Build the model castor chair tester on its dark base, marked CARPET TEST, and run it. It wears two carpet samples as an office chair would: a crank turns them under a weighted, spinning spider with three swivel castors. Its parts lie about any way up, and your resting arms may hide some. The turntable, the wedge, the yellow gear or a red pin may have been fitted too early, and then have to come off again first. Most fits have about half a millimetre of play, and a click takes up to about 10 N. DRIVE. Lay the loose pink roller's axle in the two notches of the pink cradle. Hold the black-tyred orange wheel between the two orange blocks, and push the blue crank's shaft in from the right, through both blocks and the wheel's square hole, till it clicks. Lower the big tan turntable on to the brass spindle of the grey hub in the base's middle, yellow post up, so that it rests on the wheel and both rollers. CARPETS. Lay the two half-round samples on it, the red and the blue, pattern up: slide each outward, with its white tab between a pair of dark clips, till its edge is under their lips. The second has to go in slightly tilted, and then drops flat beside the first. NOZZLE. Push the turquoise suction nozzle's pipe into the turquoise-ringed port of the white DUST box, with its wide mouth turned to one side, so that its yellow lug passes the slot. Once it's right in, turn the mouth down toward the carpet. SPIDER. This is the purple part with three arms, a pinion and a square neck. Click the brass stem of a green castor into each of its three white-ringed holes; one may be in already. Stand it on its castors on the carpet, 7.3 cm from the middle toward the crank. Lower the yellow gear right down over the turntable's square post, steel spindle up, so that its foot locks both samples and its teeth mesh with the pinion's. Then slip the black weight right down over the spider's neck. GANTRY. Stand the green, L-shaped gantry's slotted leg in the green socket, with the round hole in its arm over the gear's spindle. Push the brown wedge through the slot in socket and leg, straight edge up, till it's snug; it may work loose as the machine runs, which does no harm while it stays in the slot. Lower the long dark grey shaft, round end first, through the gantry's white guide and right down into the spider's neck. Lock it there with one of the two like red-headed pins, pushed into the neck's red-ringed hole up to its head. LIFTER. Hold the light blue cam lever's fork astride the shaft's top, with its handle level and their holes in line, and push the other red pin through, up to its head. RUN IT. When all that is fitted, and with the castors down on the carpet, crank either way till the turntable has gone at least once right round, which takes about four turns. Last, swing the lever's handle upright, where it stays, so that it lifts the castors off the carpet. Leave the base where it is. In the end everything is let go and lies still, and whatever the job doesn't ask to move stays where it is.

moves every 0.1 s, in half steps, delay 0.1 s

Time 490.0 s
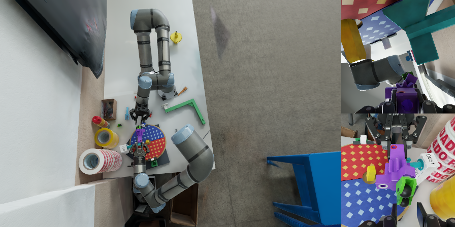C574 R451802314478573436405469497031 L454806290491517598405470496027

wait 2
L499488496496502501490
L500478494492504504490
L501466490488506505490
L500458487486506506490
L502454486484508505490
L502452486484508505490
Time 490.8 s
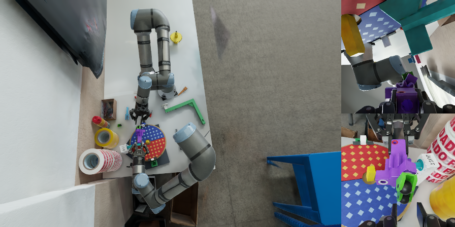C574 R451802314478573435405469497031 L454803289492521597405468500027

L502458488486508506490
L502458486486508506490
L502458486484508505490
L500456485483510507490
L501454484483510507490
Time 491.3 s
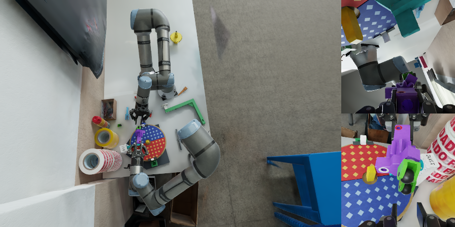C574 R451802314478573435405469497031 L454796287496529596406466506027

L501452484481510507490
L503452484483510507490
R495506503501506498509 L503454484481510507490
R489512503499512497509 L503454484481510507490
R484516503499518496509 L501454484481510507490
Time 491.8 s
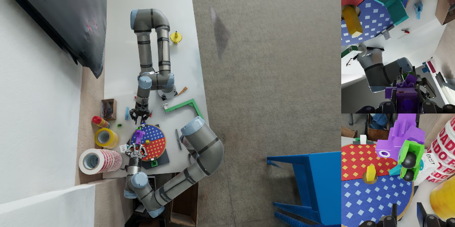C574 R451802314478573436405469498031 L454790285500537593408463514027

R480520504497520495509 L502454482481512509490
R480520504497522495505 L502452482479512508490
R482518503497520495500 L503460484483510507490
R480520504497522495500 L503460484481510507490
R480520504497524495500 L503460484481510507490
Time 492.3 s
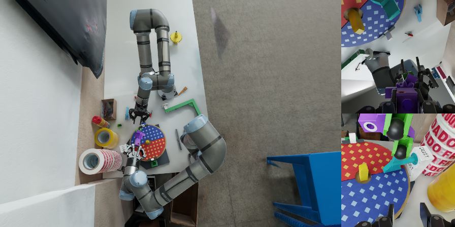C574 R448805314473573437404472508040 L455783282503546589411462523027

R477522505497526495500 L502458482479510508490
R475524505497526495500 L502456482479512508490
R477524505497524495500 L502458482479512508490
R475524505498526493500 L502458480479512508490
R474526504496528492500 L503458478476512509490
